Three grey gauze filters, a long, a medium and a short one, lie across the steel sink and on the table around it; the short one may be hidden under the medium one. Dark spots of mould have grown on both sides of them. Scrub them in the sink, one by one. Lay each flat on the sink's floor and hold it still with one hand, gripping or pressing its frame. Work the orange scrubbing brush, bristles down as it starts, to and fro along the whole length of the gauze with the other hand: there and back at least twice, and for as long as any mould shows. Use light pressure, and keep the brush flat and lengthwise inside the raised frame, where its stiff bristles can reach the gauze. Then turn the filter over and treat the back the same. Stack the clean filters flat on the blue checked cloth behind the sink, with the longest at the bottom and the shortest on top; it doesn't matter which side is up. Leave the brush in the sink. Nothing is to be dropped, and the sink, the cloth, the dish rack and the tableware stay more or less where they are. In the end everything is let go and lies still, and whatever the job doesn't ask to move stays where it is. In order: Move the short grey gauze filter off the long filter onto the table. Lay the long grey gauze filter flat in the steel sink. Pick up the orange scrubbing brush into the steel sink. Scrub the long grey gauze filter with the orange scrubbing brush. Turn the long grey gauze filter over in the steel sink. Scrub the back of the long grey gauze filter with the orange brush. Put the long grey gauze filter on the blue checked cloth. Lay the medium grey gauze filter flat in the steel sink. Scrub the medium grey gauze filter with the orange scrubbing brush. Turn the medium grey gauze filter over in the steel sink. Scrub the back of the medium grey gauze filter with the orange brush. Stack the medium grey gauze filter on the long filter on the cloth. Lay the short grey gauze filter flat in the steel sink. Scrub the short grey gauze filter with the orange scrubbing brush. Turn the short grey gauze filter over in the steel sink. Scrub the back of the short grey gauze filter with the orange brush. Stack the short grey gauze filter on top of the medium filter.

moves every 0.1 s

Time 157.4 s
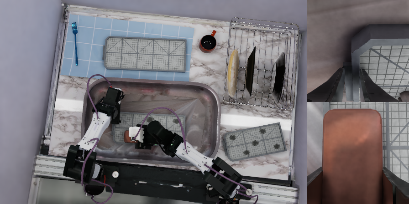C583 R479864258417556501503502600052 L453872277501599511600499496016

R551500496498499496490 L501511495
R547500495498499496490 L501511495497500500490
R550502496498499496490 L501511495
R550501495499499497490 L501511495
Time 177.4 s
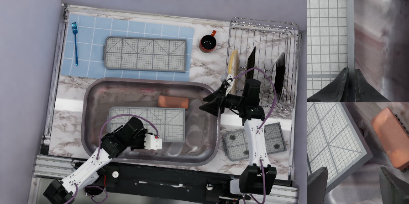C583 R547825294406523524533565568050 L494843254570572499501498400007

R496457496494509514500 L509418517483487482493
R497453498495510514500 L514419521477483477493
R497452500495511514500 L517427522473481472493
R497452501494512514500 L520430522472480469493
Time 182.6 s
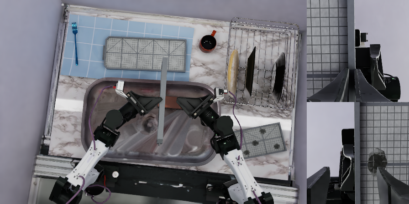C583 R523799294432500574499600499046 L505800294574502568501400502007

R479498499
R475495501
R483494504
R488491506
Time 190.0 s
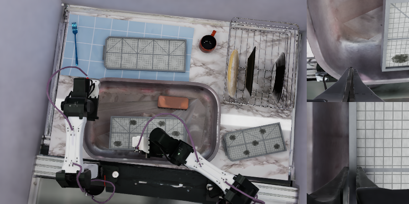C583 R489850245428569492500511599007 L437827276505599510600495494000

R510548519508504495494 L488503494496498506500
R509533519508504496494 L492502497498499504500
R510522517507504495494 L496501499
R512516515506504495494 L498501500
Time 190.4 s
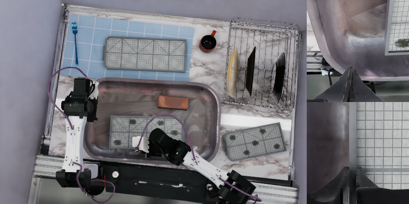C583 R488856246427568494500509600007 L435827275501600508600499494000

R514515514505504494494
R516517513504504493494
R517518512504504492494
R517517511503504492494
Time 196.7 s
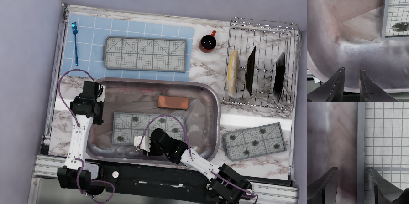C583 R490869247429570496502507600029 L439838273501600503600499493015

R500488506504501500500 L538559515505496499512
R498483506504501501500 L534551518506495499515
R497478506505501502500 L530545519506495499507
R496464507505501503500 L520530517505495500505
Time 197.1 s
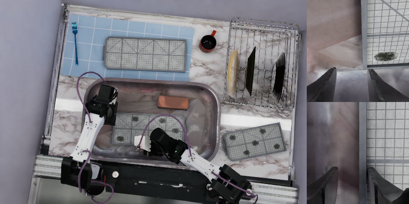C583 R492869247433574496503509600029 L449856274502600505600499493032

R493450508506500504500 L512517513504496500500
R490443512507500507500 L506507511503496500500
R485436517509499511500 L504505507502497501500
R489442531511499514507 L503505503
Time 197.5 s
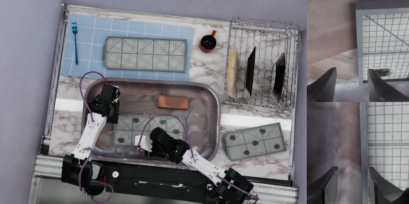C583 R496863246438578494506513599030 L451857277503600509600498495032

R495451544511499516507 L502505502
R506458564511498518515 L502504500
R512461577512496519510 L501504499
R513461585514493521517 L501502499
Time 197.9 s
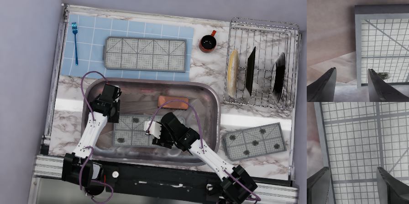C583 R505859262435576498513515598046 L452859277501600509600499496032

R513467586514491520511
R514471582514489520518
R515472581515489519511
R512471571516489518513
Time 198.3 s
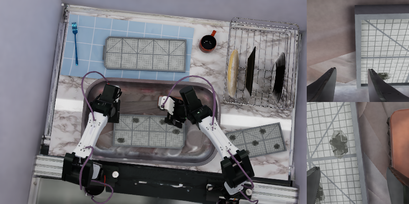C583 R515858285428569498514517598066 L452859277501600508600499497032

R508470563516489517507
R498471541516489514505
R490472526515490512500
R485474515515491510500
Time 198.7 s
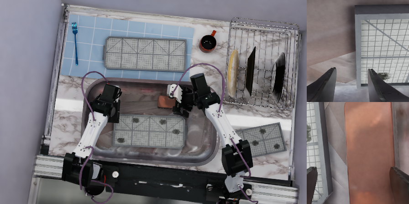C583 R520857295425566497511517598071 L452859277501600508600499497032

R484473516515492510500
R484474519516493510500
R484473520517494510500
R486477519515495509500
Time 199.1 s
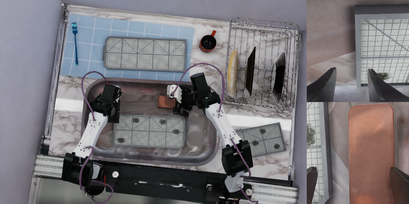C583 R519855295423563496507516598071 L452859277501600508600499497032

R489482516513497507500
R491484514511498505500
R494488511508499503500
R496490508506500502500
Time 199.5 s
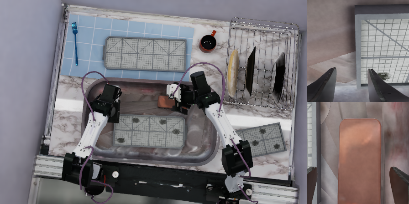C583 R516852298419559499504507600071 L452859277501600508600499496032

R498493504504500501500
R499496501
R501497499
R501498498
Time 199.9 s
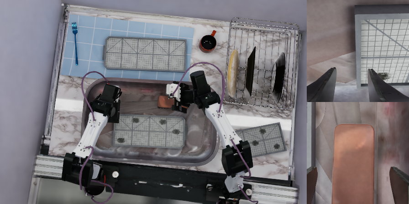C583 R516851299419558500503504600071 L452859277501600508600499496032

R502499498
R502501498
R502503498
R502504498
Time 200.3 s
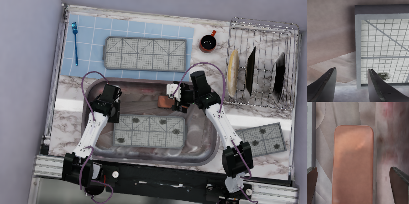C583 R516850299418558501503503600071 L452859277501600508600499496032

R502504498
R502504498
R502504498
R502503498
R502504498
R502504498
R501514498498502499500 L501505496
R501524498498503499500 L503511493
R500532499499503499500 L504516489499499500500
R499533505501503499500 L505518490
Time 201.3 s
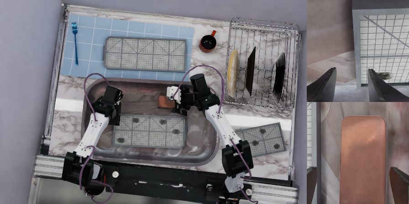C583 R517856296419559499504507600071 L452862273500600505600500495032

R497531509503502500500 L505518496502497499500
R497531510502502500500 L504518502504497498500
R497531508 L503515505504497498500
R498527507 L503515507504498498500
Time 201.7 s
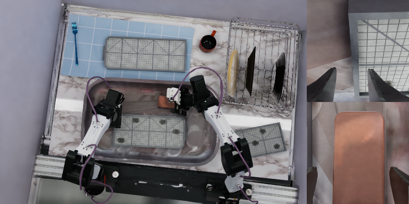C583 R516861297419558501504504600071 L453867272500600505600500495032

R498521506 L502514507503498499500
R498516505 L502514505503498499500
R499515504 L501512504502498499500
R499515503 L501511504503498499500
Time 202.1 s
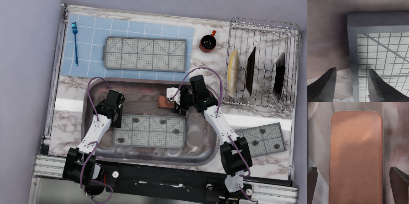C583 R516862298418558502504503600071 L453871272501600506600500495032

R499515503498502499500 L502511505502498499500
R500514502498502499500 L501512504
R500511501 L501511504
R500504501 L501510504
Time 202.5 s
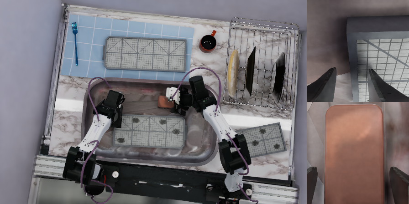C583 R516866298419559502506505600071 L453872272501600506600500495032

L501510504
R499498501 L501510503
L501510504
L501510504
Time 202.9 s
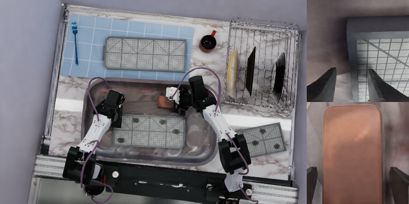C583 R516866299419559502506505600071 L453872272501600506600500495032

L501510504
L501510503
L501510503
R500499500500499500460 L501510504
R500499500500499500460 L501510504
R500498500500499500460 L501510504
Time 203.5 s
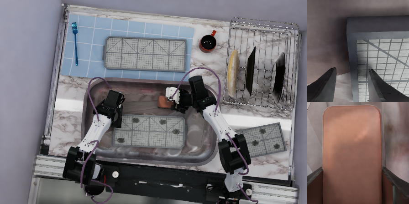C583 R516866299419559502506505600051 L453872272501600506600500495032

R500499500500499500460 L501510504
R500499500500499500460 L501510504
R500499500500500500460 L501510504
L501510504
L501510504
R500484500 L501510504
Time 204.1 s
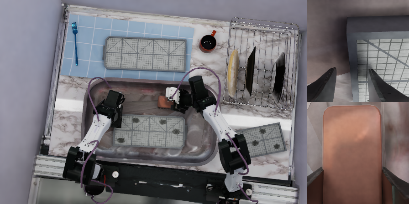C583 R516866299419559502506505600051 L453872272501600506600500495032

R500469500 L501510504
R499451499 L501510504
R498436499 L501510503
R495434488503499501490 L501510504
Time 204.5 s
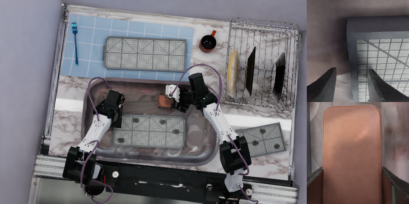C583 R516858299420560500506508599051 L453872272501600506600500495032

R493437477504499501490 L501510504
R488454455503499501490 L501510504
R484469440501499501490 L501510503
R483486426 L501510504
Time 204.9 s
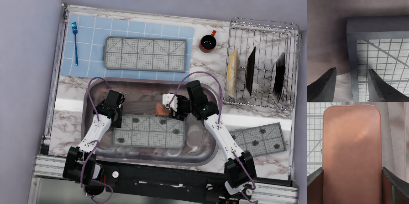C583 R512846284420560497501507600051 L453872272501600506600500495032

R480492427501500501490 L501510504
R482498443503502502490 L501510504
R483500459505503503490 L501510504
R488511481505505504490 L501510504
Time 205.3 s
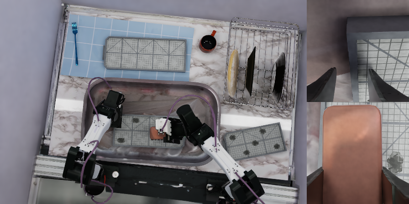C583 R507849261422562491497510599051 L453872272501600506600500495032

R492522494505506504490 L501510503
R495526504505506504490 L501510504
R495526508506505505490 L501510504
R493520511506504505490 L501510504
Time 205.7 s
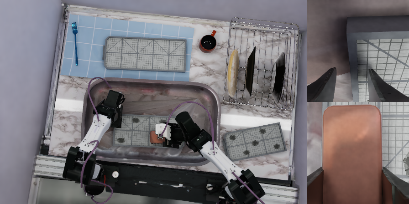C583 R508858258422562494500509600051 L453872272501600506600500495032

R493518510505503505490 L501510503
R494514509504503504490 L501510504502498499467
R494512508504502504490 L501510504502498499467
R495508507504502504490 L498510504502498501478
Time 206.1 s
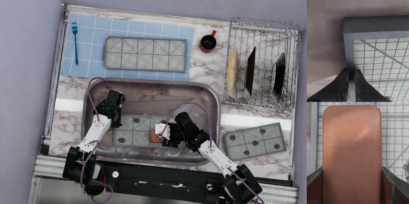C583 R507863259421561495500508600051 L454872272504600506600497496007

R496504506504502503490 L495510503502499502493
R498504504503502502490 L495510503502499502493
R499503503502502502490 L495510503502499502493
R499503503502502502490 L495510503502499502493
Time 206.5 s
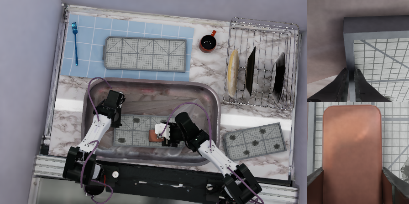C583 R506863260420560496500506600051 L454872272504600506600497496007

R499503503502502502490 L495510503502499502493
R499503503 L495510503502499502493
R500502503 L496510503502499502493
R500502502 L496510503502498502493
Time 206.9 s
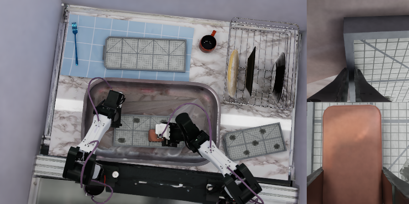C583 R506863260419559497501506600051 L454872272504600506600497496007

R500502502 L495510503502498502493
R495501500 L495510503502499502493
R491499497 L495510503502499502493
R481499496 L495510503502499502493
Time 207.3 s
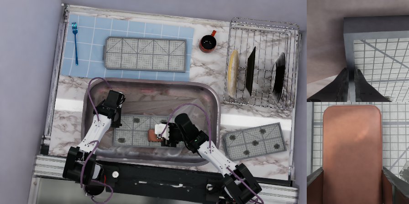C583 R505863260419559498501505600051 L454872272504600506600497496007

R474500494 L495510503502499502493
R467501495 L495510503502499502493
R461501495 L495510503502499502493
R456503495 L496510503502499502493
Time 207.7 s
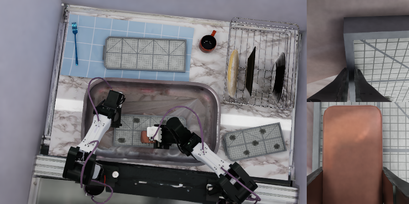C583 R496864258419559499501503600052 L454872272503600506600497496007

R454503494 L496510503502499502493
R453502497 L496510503502499502493
R452502499498502499490 L495510503502499502493
R451501501498502499490 L495510503502499502493
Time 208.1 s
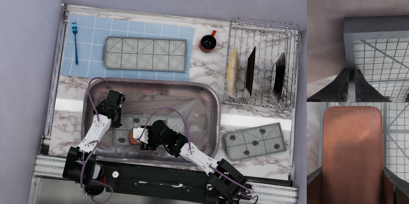C583 R483864257419559498500503600052 L454872272503600506600497496007

R451502501498502499490 L496510503502499502493
R466501501498502499490 L496510503
R472500501498502498490 L496510503
R477501501498502498490 L496510503
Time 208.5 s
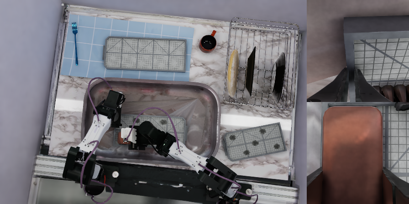C583 R470864257419558499501503600051 L454872272503600507600497496007

R496501501498501498490 L496510503
R518504499 L496510503
R530504498 L496510503
R543504495498500497490 L496510503
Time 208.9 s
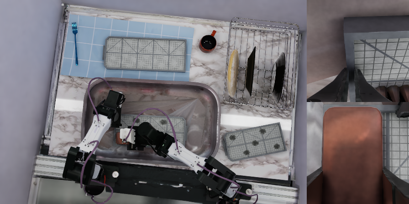C583 R470864256418557499501502600051 L454872272503600507600497496007

R552504496497500496490 L496510503
R551505497497500496490 L496510503
R553507497497500496490 L496510503
R553506497498499496490 L496510503
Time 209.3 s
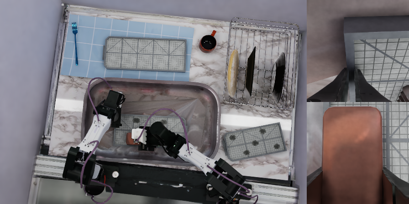C583 R482864256417556499501503600051 L454872272503600507600497496007

R549507496498500495490 L496510503
R552507496498500495490 L496510503
R553508496498500495490 L496510503
R550509495498499495490 L496510503
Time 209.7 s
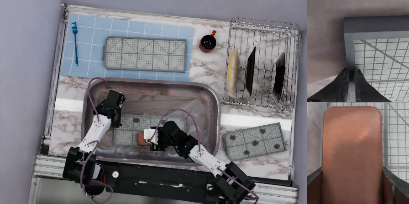C583 R494864256417556500502503600051 L454872272503600507600497496007

R553510495497499495490 L496510503
R553511493497499495490 L496510503
R550513491497499495490 L496510503
R532510492496499495490 L496510503
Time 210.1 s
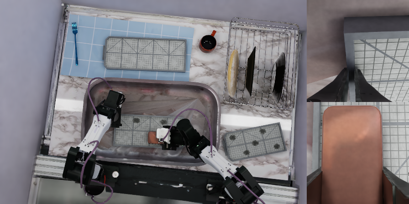C583 R506864258417555501503501600052 L454872272503600507600497496007

R512507492496498494490 L496510503
R494507495496498494490 L496510503
R484507499496499494490 L496510503
R472508504496499495490 L496510503
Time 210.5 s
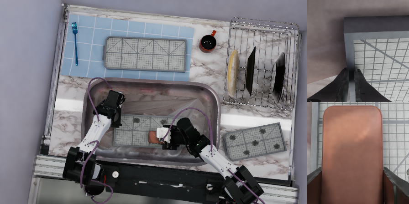C583 R504864258417556500502502600053 L454872272503600507600497496007

R464508506496500495490 L496510503
R459507507496500496490 L496510503
R457506508497501496490 L496510503
R468504505497501497490 L496510503
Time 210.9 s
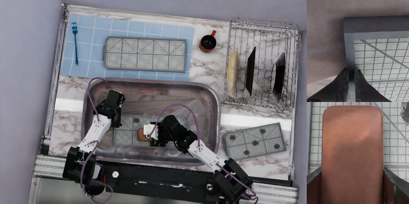C583 R491865261418557499500502600053 L454872272503600507600497496007

R468504503497502497490 L496510503
R466503501497502497490 L496510503
R468503501497502497490 L496510503
R464502500498501497490 L496510503
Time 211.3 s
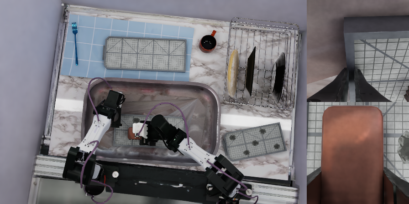C583 R482865262418558499501503600053 L454872272503600507600497496007

R463502500497501497490 L496510503
R467502500497501497490 L496510503
R468503499497501498490 L496510503
R471503499497501498490 L496510503
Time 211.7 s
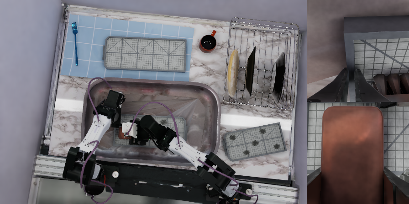C583 R471865263419558499501503600052 L454872272503600507600497496007

R494506498498501498490 L496510503
R517509497498501497490 L496510503
R527509496 L496510503
R541508495498501497490 L496510503
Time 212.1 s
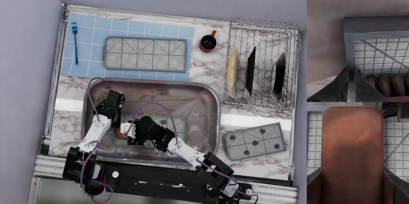C583 R470865262417556500501502600052 L454872272503600507600497496007

R552509493497500495490 L496510503
R553508495496500494490 L496510503
R555507496497500494490 L496510503
R556509496497500494490 L496510503
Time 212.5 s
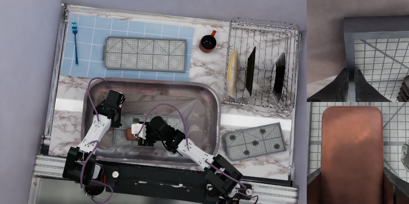C583 R481865261417556499501502600052 L454872272503600507600497496007

R552510495497500494490 L496510503
R555509496497500494490 L496510503
R555508496497500495490 L496510503
R552508494496500494490 L496510503
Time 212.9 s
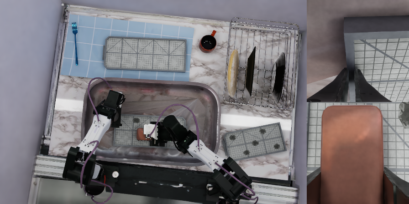C583 R494865262417555500501502600052 L454872272503600507600497496007

R555508493496500494490 L496510503
R555507492496499494490 L496510503
R550509491496499495490 L496510503
R532507494496499495490 L496510503
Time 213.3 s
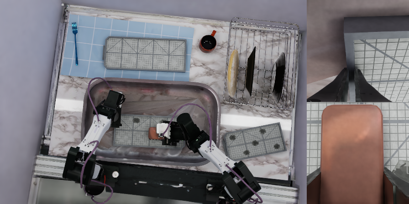C583 R506865263417556501502502600052 L454872272503600507600497496007

R513504496496499496490 L496510503
R496505502496499496490 L496510503
R486505508496499496490 L496510503
R476505517497499496490 L496510503
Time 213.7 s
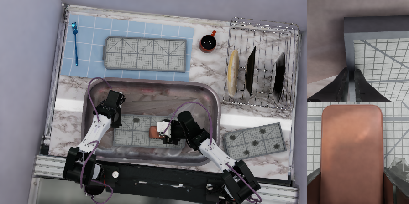C583 R506865264417557500502503600052 L454872272503600507600497496007

R469504521498500496490 L496510503
R464503523498500496490 L496510503
R462503524498501496490 L496510503
R473503518498502497490 L496510502
